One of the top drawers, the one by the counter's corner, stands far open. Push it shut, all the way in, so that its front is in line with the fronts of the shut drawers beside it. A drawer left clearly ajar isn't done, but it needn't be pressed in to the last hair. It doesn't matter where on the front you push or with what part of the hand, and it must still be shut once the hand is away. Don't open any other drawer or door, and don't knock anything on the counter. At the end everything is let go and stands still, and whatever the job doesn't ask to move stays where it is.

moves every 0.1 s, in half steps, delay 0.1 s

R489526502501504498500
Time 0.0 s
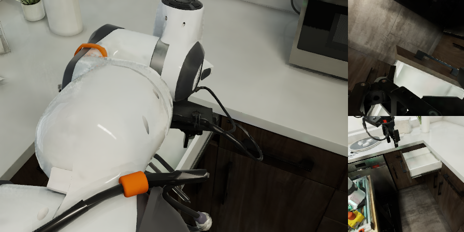C546 R495679405490599496400490502084e476582294

R476552505501508498500
R466576509502512497500
R457588510502514497500
R453592512502516497500
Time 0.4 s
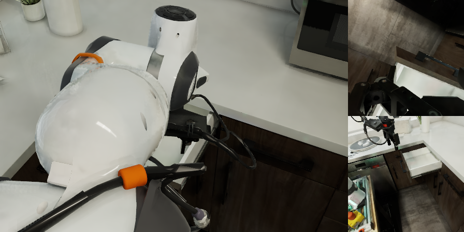C546 R493686405492600496400492504084e476581296

R453590512504518498500
R453588512504518498500
R453586512504518501500
R455586514504518501500
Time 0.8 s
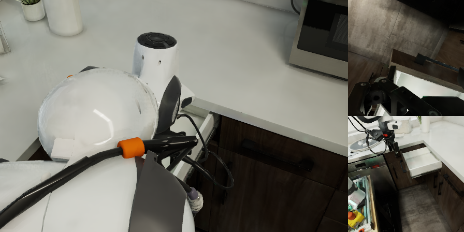C546 R487700406494600497401495511084e476581302

R455586514503518500500
R455588514504518498500
R452588514504518498500
R452590514503518500500
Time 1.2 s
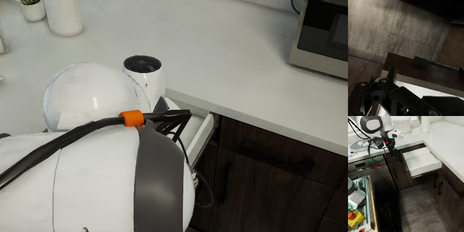C546 R481713408496600499402496518084e476580310

R453590512503516500500
R455590514503516500500
R455590514503518500500
R456590515502516497500
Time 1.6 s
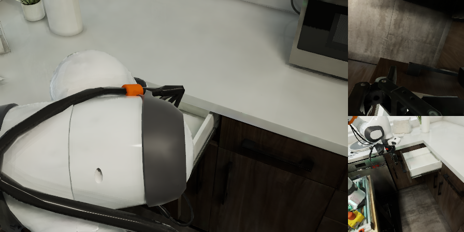C546 R475725409496600501403496525084e477581322

R458592513502516497500
R458592513502516497500
R456594515502516497500
R456592519502516497500
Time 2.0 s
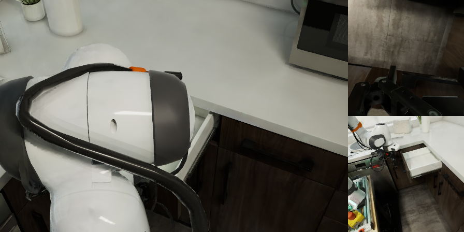C546 R469738409499600502405498532084e478584336

R458594523502516497500
R461594528502516497500
R465596534502516497500
R472594544502516497500
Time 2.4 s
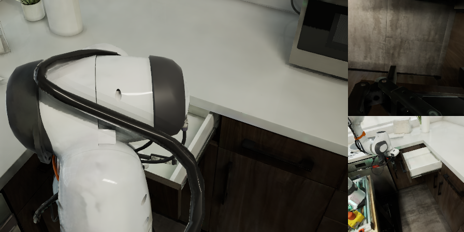C546 R463751410500600503408499539084e476591351

R479592554502514497500
R497574570502510497500
R514556581502506497500
R525534584
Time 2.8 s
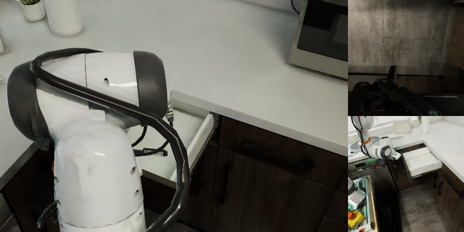C546 R460763416502600503410500544084e472599363

R531520578
R538510576504502498500
R542506577505498496500
R545504584506498495500
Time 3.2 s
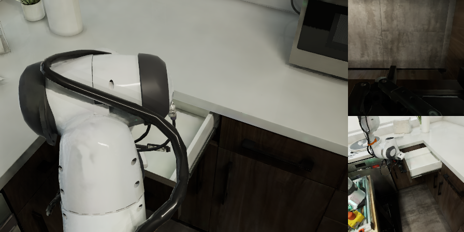C546 R463766426502600506411499546084e472605369

R554502598508498493500
R559502607510498493500
R562502614510498493500
R562502614512498491500
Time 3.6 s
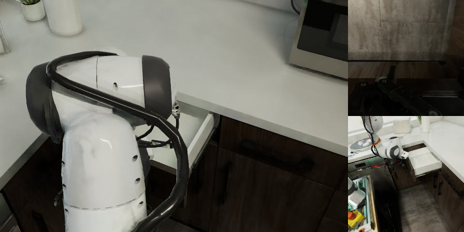C546 R468766437504600509411499546084e474607371

R563502613512498491500
R561502611512498491500
R561502611512498491500
R563502610512498491500
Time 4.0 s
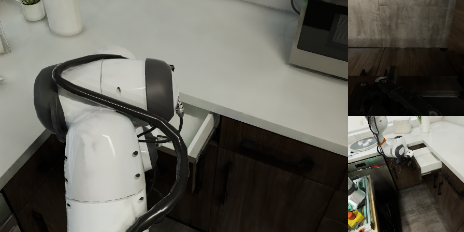C546 R475766450506599515411499546084e475612375

R563502610510498490500
R563502610510498490500
R563502610510498490500
R564502611512498491500
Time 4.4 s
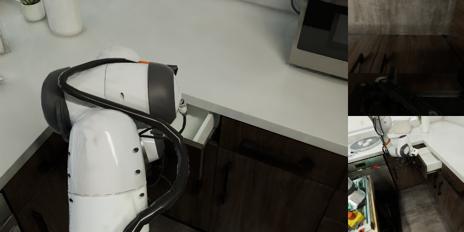C546 R481766463509597520411499546084e476617379

R564502611512498491500
R564504611512498491500
R564502611510498490500
R562502607509500492500
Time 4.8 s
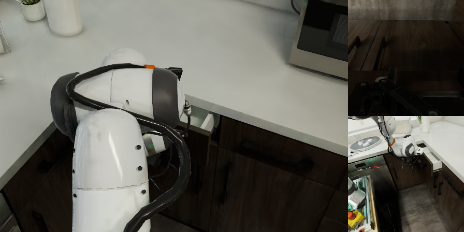C546 R488766476512596526411498546084e477623382

R557502601509500492500
R551500586508500493500
R543500575508498493500
R539500564505498494500
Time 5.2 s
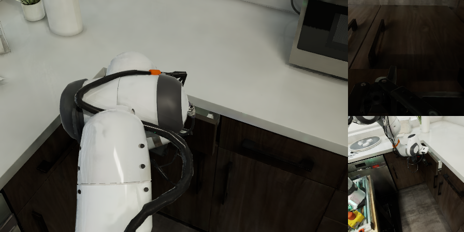C546 R494767487514594530411499546084e479629385

R533500555504498495500
R531498548
R527498538
R524496535
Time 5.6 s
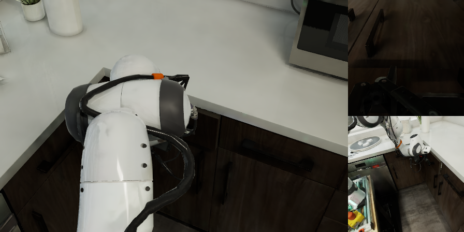C546 R497767493515593532411499545084e480633387

R523496532
R522496534501500498500
R522496534
R520496533
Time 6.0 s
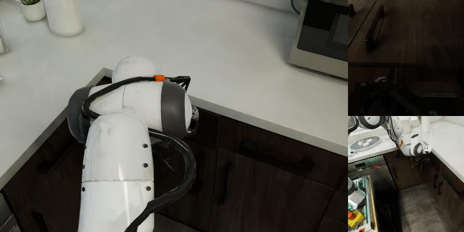C546 R498767495516593533411500545084e481635388

R518496526
R516496522
R514496518
R512496517
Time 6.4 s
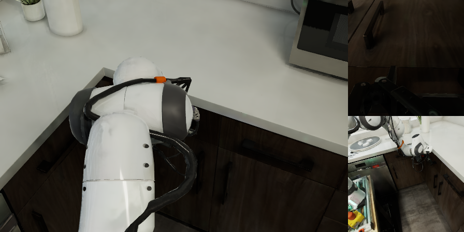C546 R499767497516593533411500545084e481636388

R512494514
R512494514
R510494513
R509494512
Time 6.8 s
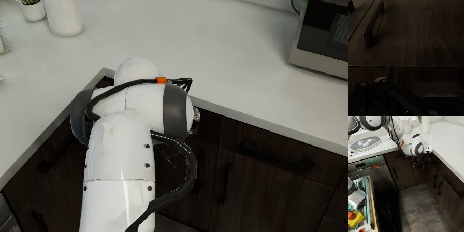C546 R499767497516593533411500545084e482636388

R509494512
R509492512
R509492512
R509492512
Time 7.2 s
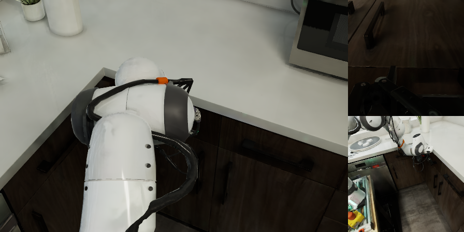C546 R499768497516594532411500545084e482636388

R495486486
R483480462
R469454434
R456428409
R446398389
R453414400
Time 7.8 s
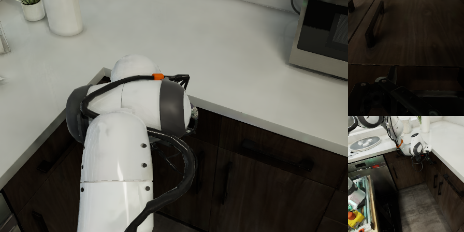C546 R497763495516593534410500544084e480632386

R455402394
R470432410
R481458423
R485480436
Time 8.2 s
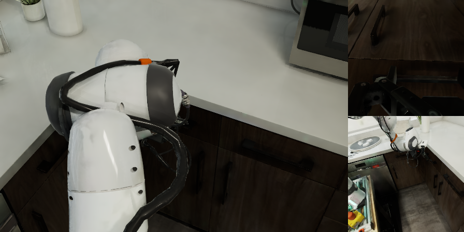C546 R493751488516593534410500544084e476619380

R488494446
R486498455
R487500460
R491504466
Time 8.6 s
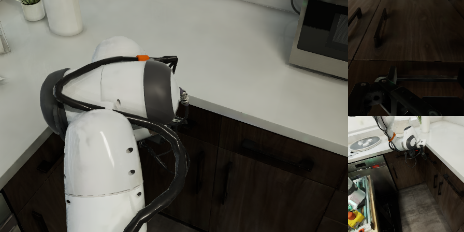C546 R492749485516593534411499545084e475616378

R496508472
R503508482
R505506494
R504504501
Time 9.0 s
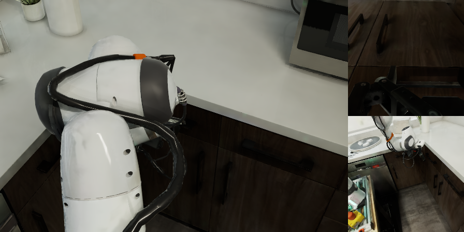C546 R491749480516593533411500545084e474614376

R501502506
R500502507
R500502507
R500502507
R500502507
R500502507
R499502504
R499502504
R500504503
R500504503
R499504502
R500504500
R500504500
R502504501
R502504501
hold
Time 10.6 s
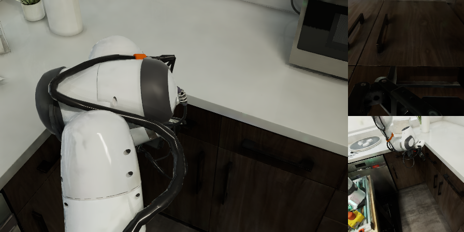C546 R491749481516593533411500545084e474614377

hold
hold
hold
hold
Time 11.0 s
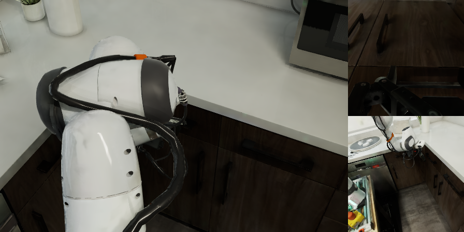C546 R491750481516593533411500545084e474614377

hold
hold
hold
hold
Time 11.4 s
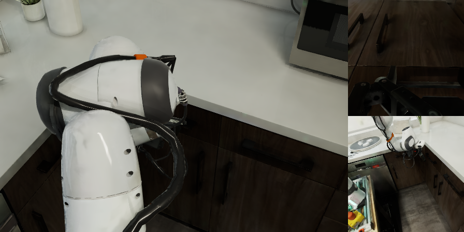C546 R491750481516593533411499545084e474614377

done
